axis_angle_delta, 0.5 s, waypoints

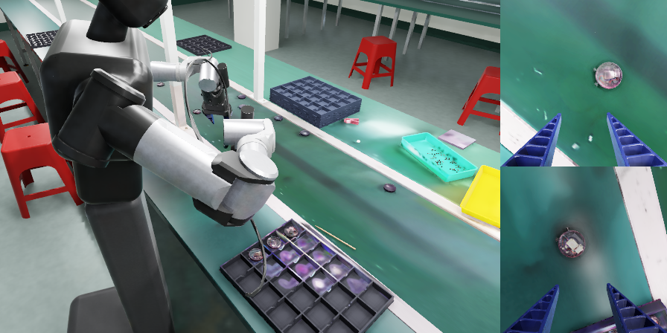R 301 -62 69, 0 21 -98, 100 2 0, 57. L 347 478 54, 20 35 -91, 87 -50 0, 57. Camera 82 -803 788, 24 76 -60, 95 -30 0

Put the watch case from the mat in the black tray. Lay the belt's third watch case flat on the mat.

right position: -1.1 3.1 -0.8; rotation: -0.02 -0.04 1.00 8.2; gripper: 5.8
left position: 4.2 1.8 -0.1; rotation: -0.55 -0.84 -0.06 0.3; gripper: 5.8
